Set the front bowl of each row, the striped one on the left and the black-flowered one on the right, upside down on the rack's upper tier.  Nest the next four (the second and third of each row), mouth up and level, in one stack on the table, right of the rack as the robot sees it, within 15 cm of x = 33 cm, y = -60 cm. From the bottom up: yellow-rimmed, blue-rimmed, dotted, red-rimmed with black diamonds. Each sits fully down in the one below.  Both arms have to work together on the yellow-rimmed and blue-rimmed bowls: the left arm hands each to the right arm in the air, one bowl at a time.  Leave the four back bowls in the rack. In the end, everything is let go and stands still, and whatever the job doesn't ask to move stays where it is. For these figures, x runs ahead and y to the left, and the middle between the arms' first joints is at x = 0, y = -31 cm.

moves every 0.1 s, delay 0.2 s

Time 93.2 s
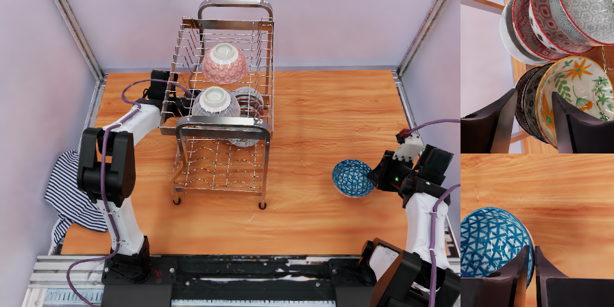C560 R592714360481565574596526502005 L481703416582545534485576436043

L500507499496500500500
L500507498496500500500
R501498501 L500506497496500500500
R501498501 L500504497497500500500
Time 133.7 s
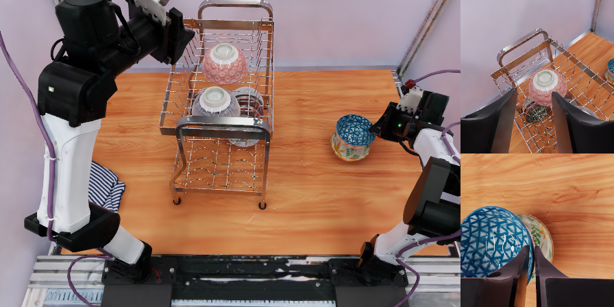C560 R600711397479563575594534498004 L476601381558512580577521440043

R498524493498500504496
R498522492498500503496
R498520493498499503496
R498520492497499503496
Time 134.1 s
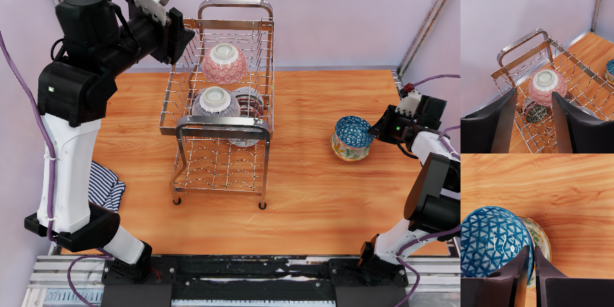C560 R600715398478562575593536498004 L476601381558512580577521440043

R498521492497499503496
R498523491497500503496
R498521490497500503496
R498518490497500503496
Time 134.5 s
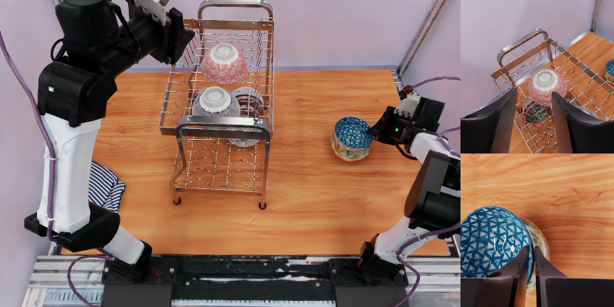C560 R601717398478561576593536498004 L476601381558512580577521440043

R498515491497499503496
R498513491497499503496
R498513491497500503496
R498513491497500502496
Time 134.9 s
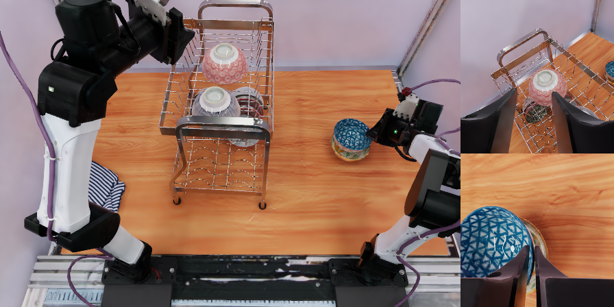C560 R600719398478561576593536498004 L476601381558512580577521440043

R498509493497500502496
R499503497
hold
hold
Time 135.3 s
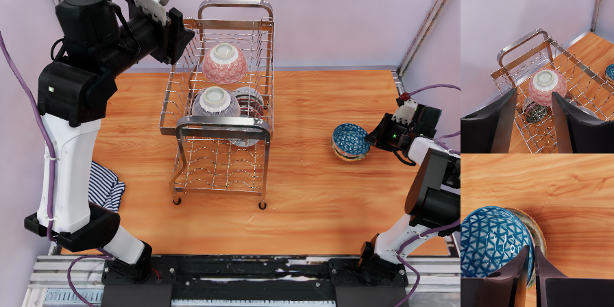C560 R600722396476563574592538497004 L476601381558512580577521440043

hold
hold
R500499500500500500526
R500499500500500500526
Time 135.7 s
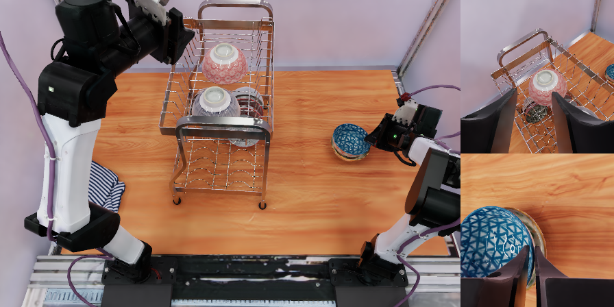C560 R600722396476563574592538497004 L476601381558512580577521440043

R500499500500500500523
hold
R502500500
R502500500
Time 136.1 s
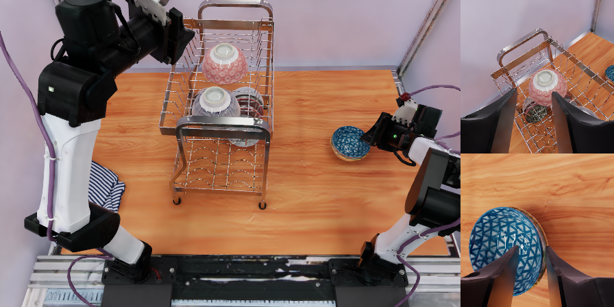C560 R599722396474562574592540498029 L476601381558512580577521440043

R502500500
R502493501
R503485501
R502474497
R500466493
R498461485
R497461480
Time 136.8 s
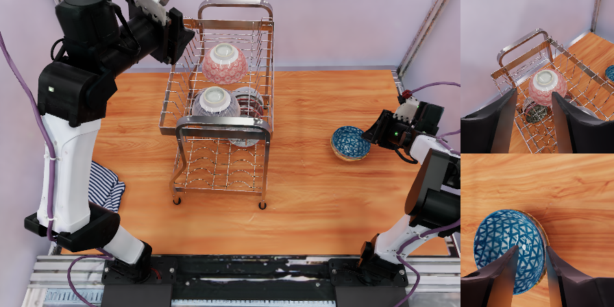C560 R600718396474562574592540498029 L476601381558512580577521440043

R498475482
R498489487496500500500
R499501491496500500500
R499506493496500500500
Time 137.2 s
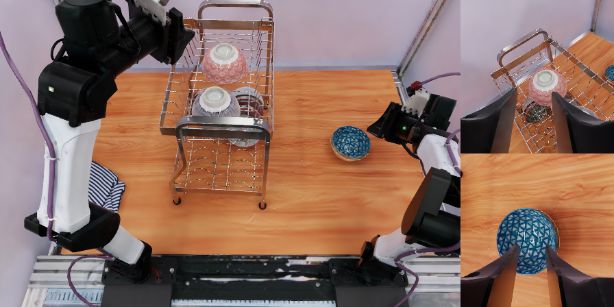C560 R599706393476560576592538499029 L476601381558512580577521440043

R500504495497499500500
R500503496
R500503497
hold
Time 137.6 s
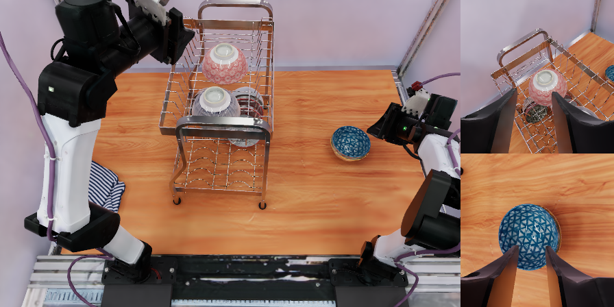C560 R599706392476562575592539498029 L476601381558512580577521440043

hold
hold
R501499502
hold
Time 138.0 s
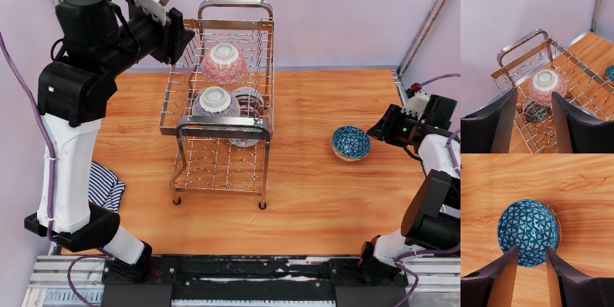C560 R599707391475563574592539498029 L476601381558512580577521440043

hold
hold
hold
hold
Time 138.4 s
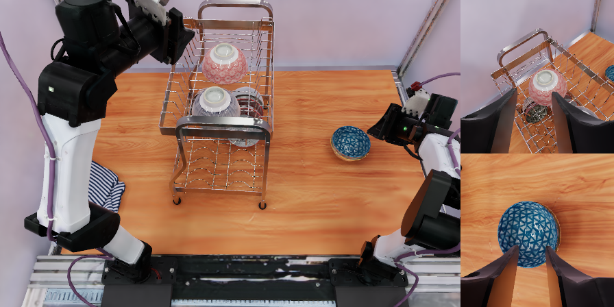C560 R599706391475563574592539498029 L476601381558512580577521440043

hold
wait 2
R497495500502498498512
R494490501504496496512
R486485501508491492509
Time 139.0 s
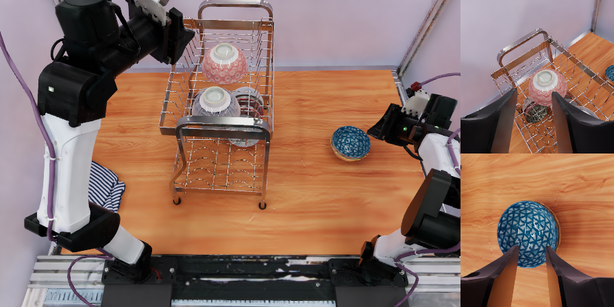C560 R599707391475563574592539498031 L476601381558512580577521440043

R479480502512487489500
R469478502515483486500
R462482501517480485500
R458491500516479485500
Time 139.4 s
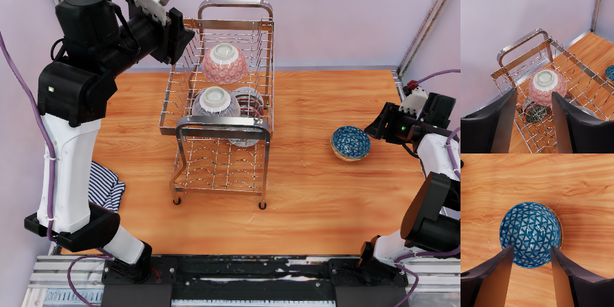C560 R596704392474560575594533506041 L476601381558512580577521440043

R458498499515479485500
R457500500515479485500
R457499500517479485500
R457498501518479484500
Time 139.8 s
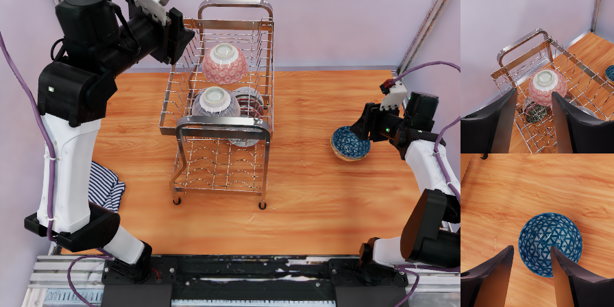C560 R584700392465554577594519530041 L476601381558512580577521440043

R457497501518480484500
R457497502518480485500
R457499501518480485500
R457500501518480485500
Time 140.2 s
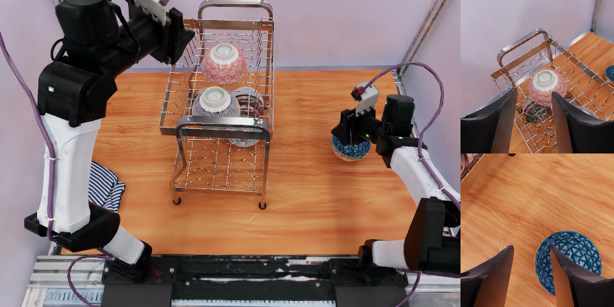C560 R570700392455549574586501551041 L476601381558512580577521440043

R457501501519480485500
R456502501519480486500
R455505501518480486500
R454508501517481486500
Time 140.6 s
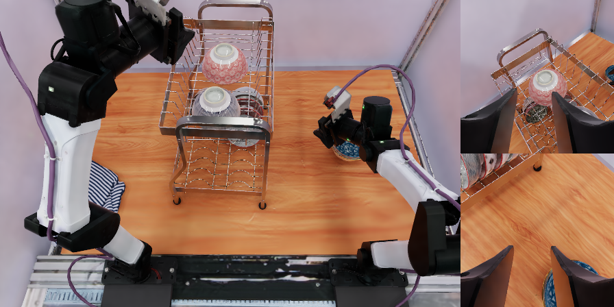C560 R556699392445544571571482567041 L476601381558512580577521440043

R454508501517481486500
R469505501514487490500
R469503502514487491500
R466501503516487491500
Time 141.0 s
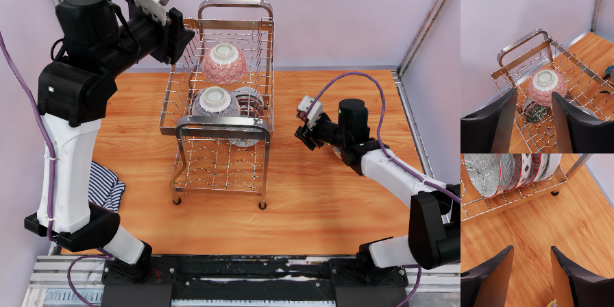C560 R542701392435542564552464577041 L476601381558512580577521440043

R471501502513489493500
R464498502515487493500
R463492506517487493500
R456487509520485493500
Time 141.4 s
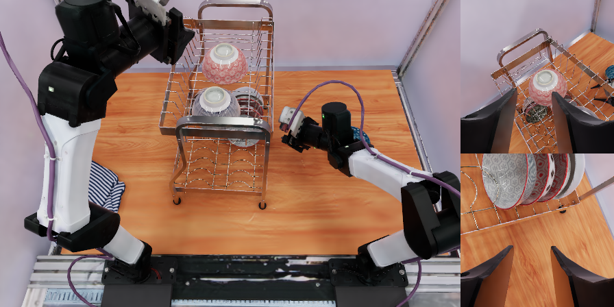C560 R532704392430542558538452579041 L476601381558512580577521440043

R450483510520484492500
R454481510521485493500
R458480510521486494500
R464486511520488495500
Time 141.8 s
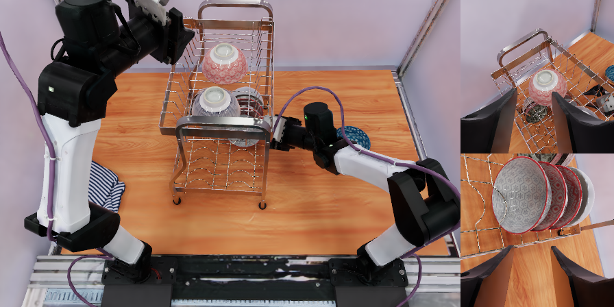C560 R520704393425540553522440577041 L476601381558512580577521440043

R467492513519490496500
R470497516516494498500
R474498517514497499500
R478496517512499501500
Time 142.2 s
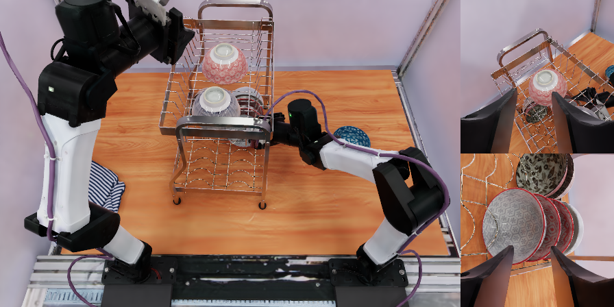C560 R510703397421537549508428569041 L476601381558512580577521440043

R482493515511500502500
R486489511509500502500
R487489508508500502500
R488490506507500502500
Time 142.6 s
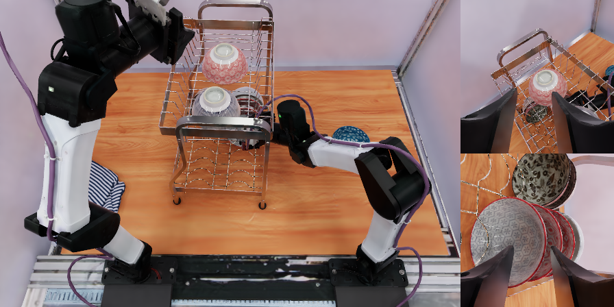C560 R505706401421536550505423563041 L476601381558512580577521440043

R487492506506500502500
R488495506505500502500
R487495506505500502500
R488494506506500502500
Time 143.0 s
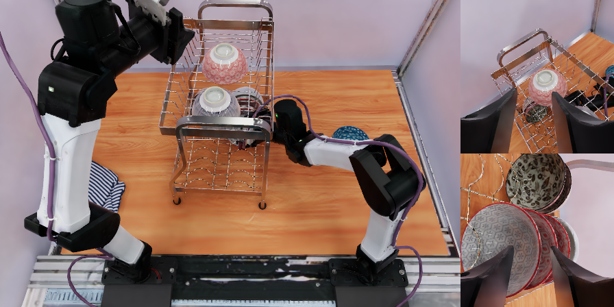C560 R503706403421534551505421561041 L476601381558512580577521440043

R489493504505500502500
R491492502505499502500
R493490501504499503500
R494490500504500503500
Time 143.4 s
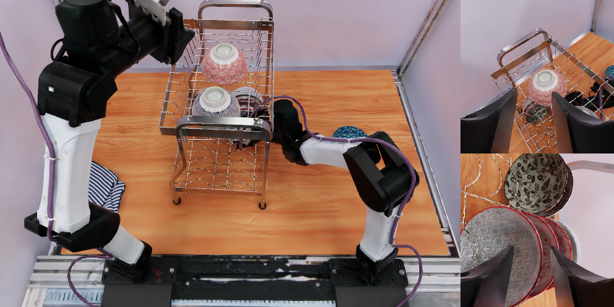C560 R501708405421534552505420559041 L476601381558512580577521440043

R494490500503500503500
R494491500503500502500
R495493500502500502500
R496495500
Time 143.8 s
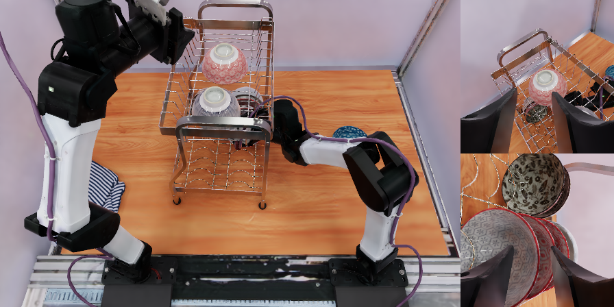C560 R500707405421532552505419558041 L476601381558512580577521440043

R498497500
hold
hold
hold
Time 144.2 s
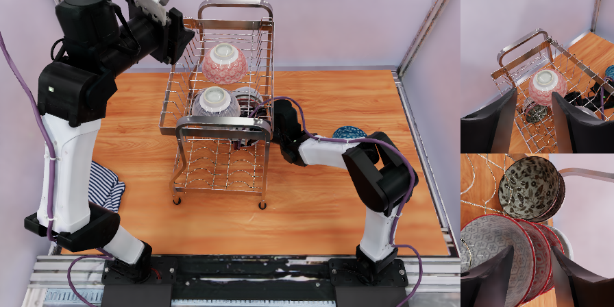C560 R499705405420530552506418556041 L476601381558512580577521440043

hold
R501501500499500500490
R503501500500500500490
R503501500500500500461
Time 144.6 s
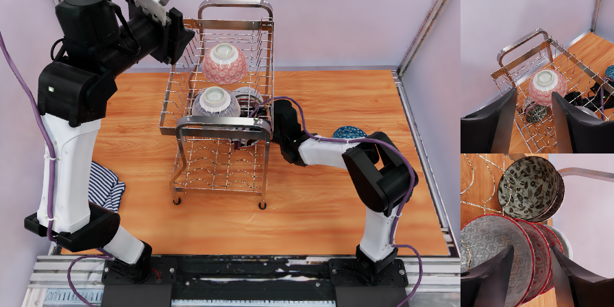C560 R499705405420530553506418556040 L476601381558512580577521440043

R502501500500500500467
R503501500500500500480
R503501500500500500494
R503501500500500500494
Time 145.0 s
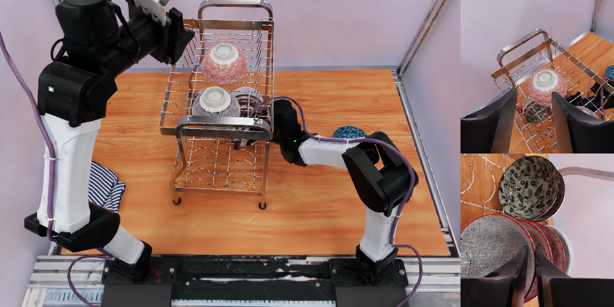C560 R499705405420530553507418557007 L476601381558512580577521440043

R503501500500500500494
R502499500505500499494
R502497499509500499494
R501495499514500498494
R501492498520500498494
R501491498524501497494
R501490498526501497493
R502490498527502497493
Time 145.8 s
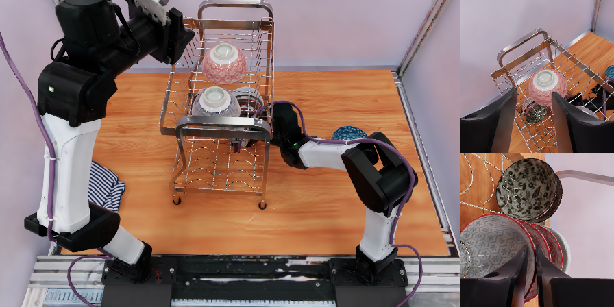C560 R499704404420527554506414551007 L476601381558512580577521440043

R503494496526502496494
R504499492525502495494
R504499491524502495495
R503499489524502495495
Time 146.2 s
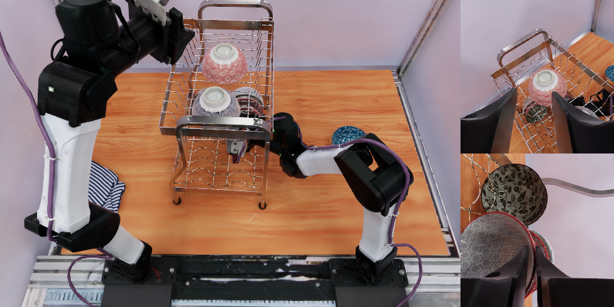C560 R498702403420515558505405532006 L476601381558512580577521440043

R503500487523502494495
R503499486522501494495
R503498485521501493495
R503497486520501494495
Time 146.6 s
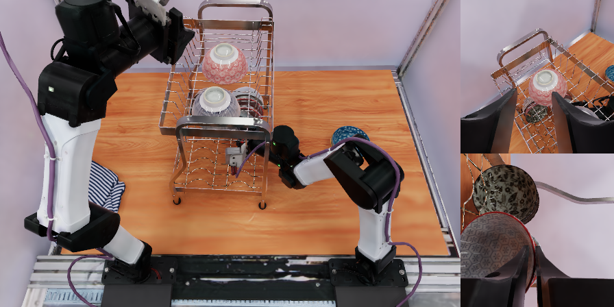C560 R497702400420506560503401513006 L476601381558512580577521440043

R504496487519501494495
R505492486518500496495
R506489486517500497495
R506483486516499499495
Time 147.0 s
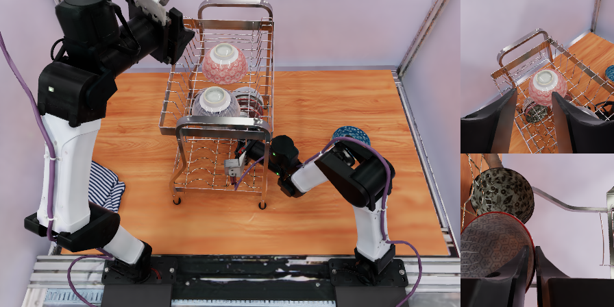C560 R496702396420501560498400499006 L476601381558512580577521440043

R505475485516498501495
R505475488514498502495
R504477490512499502495
R504479492510499502495
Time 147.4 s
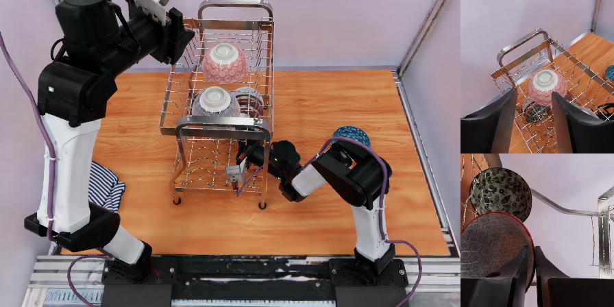C560 R497702394420499559495400492006 L476601381558512580577521440043

R504481493509499501495
R504482493509499501495
R504482493508499501495
R503482494508499502495
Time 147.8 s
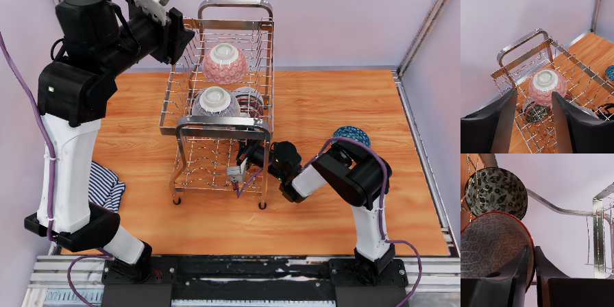C560 R497701394419497559495401489006 L476601381558512580577521440043

R503482496506500502495
R502483498505500503495
R501487499503500502495
R501494500
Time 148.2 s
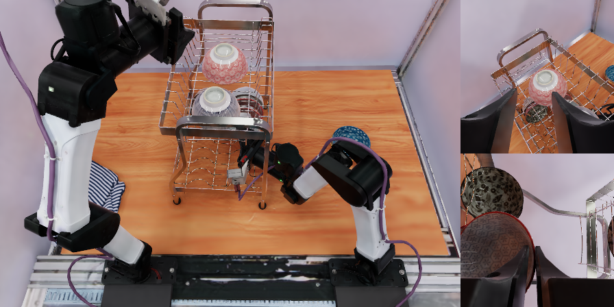C560 R497699392419495558495401484006 L476601381558512580577521440043

R500502501
R500506501
R500506501
R500506501
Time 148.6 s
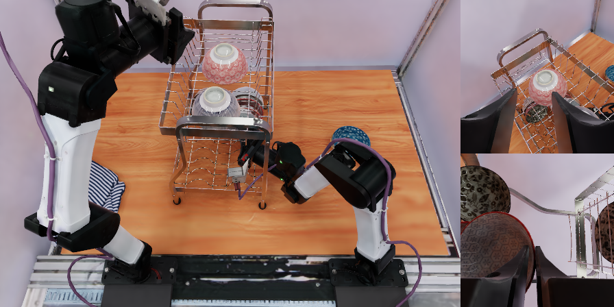C560 R498696392419491557498402481006 L476601381558512580577521440043

R500506501
R500505501
R500505501
R500505501
R500505501
R499505501
R500504501
R499503500
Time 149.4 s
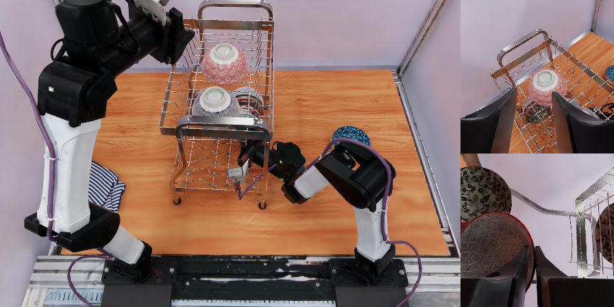C560 R497696392419491557497402481006 L476601381558512580577521440043

R500502500
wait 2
R505492497497500500495
R510484494494500500495
R516472495492502500495
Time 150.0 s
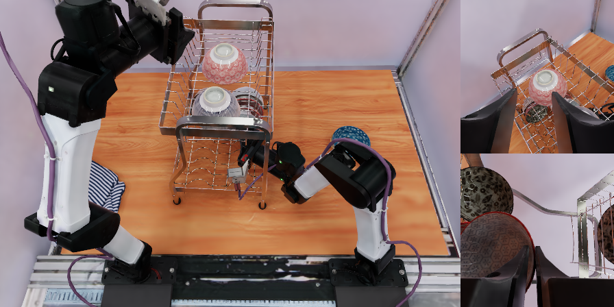C560 R497697392418492557497402482006 L476601381558512580577521440043

R520458497492505501495
R524458506492510501495
R528470513490515500495
R534486523488518498495
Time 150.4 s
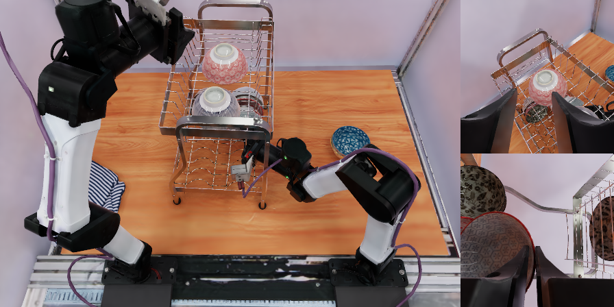C560 R501687389419495558497401487006 L476601381558512580577521440043

R539494530488520497495
R538491531491519498495
R542486530494518500495
R542482527495515503495
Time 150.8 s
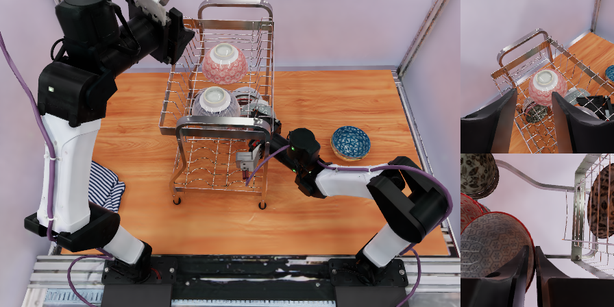C560 R510683393428503569494400497006 L476601381558512580577521440043

R539481523496513504495
R540481521493512510495
R540482518490511515495
R541484514488510520495
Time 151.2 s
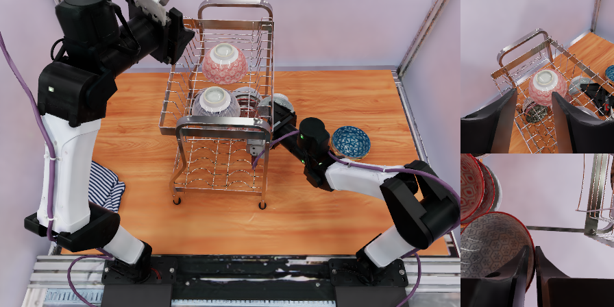C560 R522683400439509578493400506006 L476601381558512580577521440043

R542485511486510522495
R539487506486509524495
R537492502485508524495
R535496499484507524495
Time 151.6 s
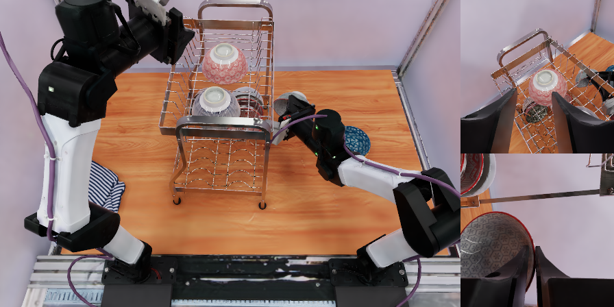C560 R536682404448511585509402519006 L476601381558512580577521440043

R535501498483507524495
R535505496482507524495
R534508495482507524495
R532510494482508524495
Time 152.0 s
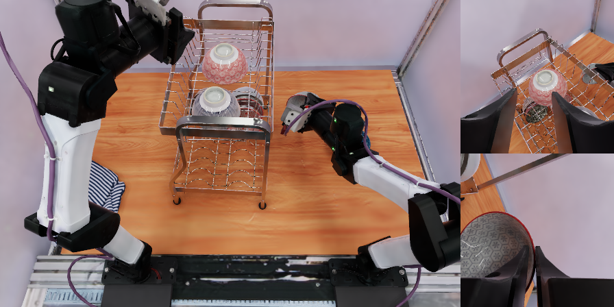C560 R548681405454513588532410530006 L476601381558512580577521440043

R531511493482508524495
R530512493482508524495
R530512492482508524495
R529511493482508524495
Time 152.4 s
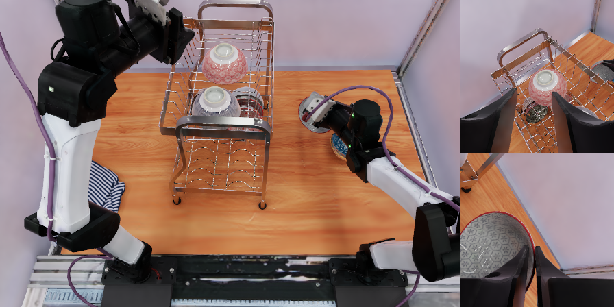C560 R560683404461518590553424538006 L476601381558512580577521440043

R528509493483508525495
R526506493483508525495
R525502494484508525495
R524498496486508525495
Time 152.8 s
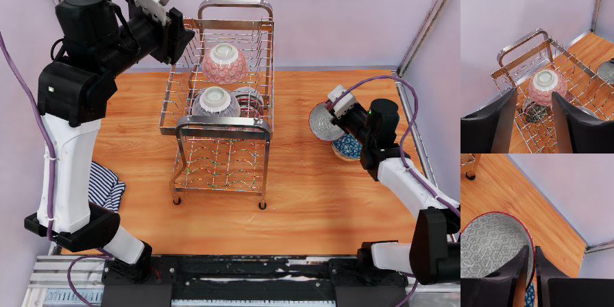C560 R571689401467526590571444543006 L476601381558512580577521440043

R523496496487508525495
R523498496487508525495
R522500496486508526495
R521503497485509526495
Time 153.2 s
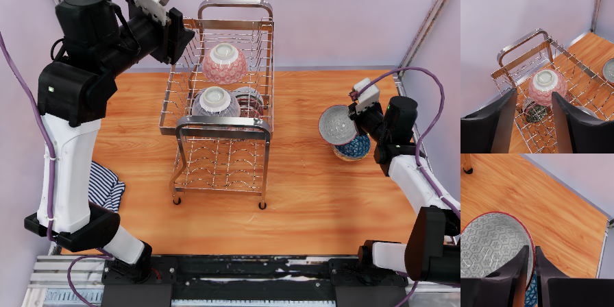C560 R581691400471533590586467540006 L476601381558512580577521440043

R521506497484509526495
R520510496483508526495
R519510495484508526495
R511507497488505521495
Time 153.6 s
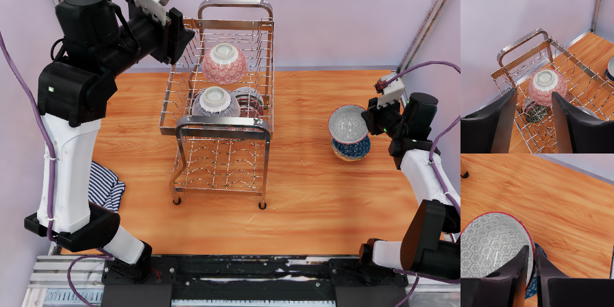C560 R590693398475538589594490531006 L476601381558512580577521440043

R507506497489504519495
R504504498490503517495
R506503498491503517495
R507503499492503515495
